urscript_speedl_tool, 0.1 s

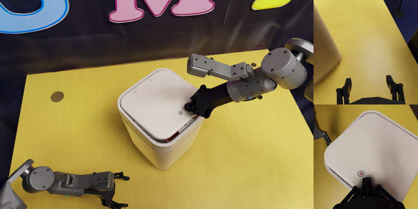R 84 553 318, -67 74 9, 12 -1 99, 0. L -98 761 137, 79 61 0, 0 0 -100, 72. Camera 891, 0 86 51, 100 0 0

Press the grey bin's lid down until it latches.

speedl(in_tool([-0.017, -0.013, 0.012, 0.03, 0.00, 0.00]), a=5) # right
rq_move(255) # right
speedl(in_tool([0.000, 0.000, 0.000, 0.00, 0.00, 0.00]), a=5) # left
rq_move(0) # left
